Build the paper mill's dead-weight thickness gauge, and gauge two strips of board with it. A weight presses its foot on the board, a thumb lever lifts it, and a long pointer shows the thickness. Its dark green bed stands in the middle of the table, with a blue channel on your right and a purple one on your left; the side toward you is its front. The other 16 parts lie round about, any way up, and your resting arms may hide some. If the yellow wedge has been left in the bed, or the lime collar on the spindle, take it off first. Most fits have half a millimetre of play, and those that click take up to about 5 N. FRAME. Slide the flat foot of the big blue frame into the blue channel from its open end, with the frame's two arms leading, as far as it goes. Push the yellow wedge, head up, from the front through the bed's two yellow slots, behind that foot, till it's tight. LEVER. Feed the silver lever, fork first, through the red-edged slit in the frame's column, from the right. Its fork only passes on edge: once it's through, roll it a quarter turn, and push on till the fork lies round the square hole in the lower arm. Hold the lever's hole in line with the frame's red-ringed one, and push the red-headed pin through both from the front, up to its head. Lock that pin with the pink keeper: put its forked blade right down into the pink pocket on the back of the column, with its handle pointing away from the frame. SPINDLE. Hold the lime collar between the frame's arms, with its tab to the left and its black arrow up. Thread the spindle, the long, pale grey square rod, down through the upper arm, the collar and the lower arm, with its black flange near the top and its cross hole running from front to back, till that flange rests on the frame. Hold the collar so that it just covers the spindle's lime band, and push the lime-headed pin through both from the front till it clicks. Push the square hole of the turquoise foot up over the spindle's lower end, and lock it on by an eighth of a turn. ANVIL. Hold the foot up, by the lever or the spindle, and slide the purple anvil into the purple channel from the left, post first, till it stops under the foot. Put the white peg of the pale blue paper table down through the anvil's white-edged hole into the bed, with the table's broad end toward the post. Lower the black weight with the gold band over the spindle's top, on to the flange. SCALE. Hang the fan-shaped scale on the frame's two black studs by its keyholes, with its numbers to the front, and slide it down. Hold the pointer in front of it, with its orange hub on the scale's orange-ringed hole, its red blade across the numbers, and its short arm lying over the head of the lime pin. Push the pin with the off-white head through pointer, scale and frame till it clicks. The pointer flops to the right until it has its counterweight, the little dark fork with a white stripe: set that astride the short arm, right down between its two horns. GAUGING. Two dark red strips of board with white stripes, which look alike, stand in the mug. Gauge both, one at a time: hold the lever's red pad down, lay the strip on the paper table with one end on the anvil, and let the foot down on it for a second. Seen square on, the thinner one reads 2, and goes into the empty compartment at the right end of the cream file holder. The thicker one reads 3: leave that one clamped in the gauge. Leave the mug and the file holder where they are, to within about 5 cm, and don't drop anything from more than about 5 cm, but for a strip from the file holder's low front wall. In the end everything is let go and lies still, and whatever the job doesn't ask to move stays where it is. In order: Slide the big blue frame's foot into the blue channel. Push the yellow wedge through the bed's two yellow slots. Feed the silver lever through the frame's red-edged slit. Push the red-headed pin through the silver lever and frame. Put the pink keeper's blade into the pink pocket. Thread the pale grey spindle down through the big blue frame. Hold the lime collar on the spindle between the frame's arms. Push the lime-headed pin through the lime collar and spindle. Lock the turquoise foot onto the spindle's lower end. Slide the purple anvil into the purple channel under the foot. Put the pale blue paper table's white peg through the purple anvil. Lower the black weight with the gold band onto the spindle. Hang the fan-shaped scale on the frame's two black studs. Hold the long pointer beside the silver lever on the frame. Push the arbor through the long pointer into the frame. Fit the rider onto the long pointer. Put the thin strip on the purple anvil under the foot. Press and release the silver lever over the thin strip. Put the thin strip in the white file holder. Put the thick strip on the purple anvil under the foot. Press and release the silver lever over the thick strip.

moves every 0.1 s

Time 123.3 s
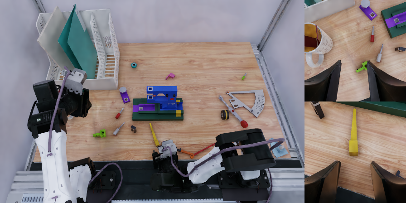C558 R508726334474525593596499527047 L439674363523557579595506468037

R494500506498497502500
R495502506498496501500
R495504506498496500500
R496506506497495500500
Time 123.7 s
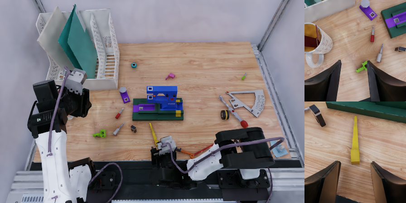C558 R506724337474524593596502526047 L439674363523557579595506468037

R496508505497495499500
R497511505497495499500
R497513504498495498500
R498513502498495498500
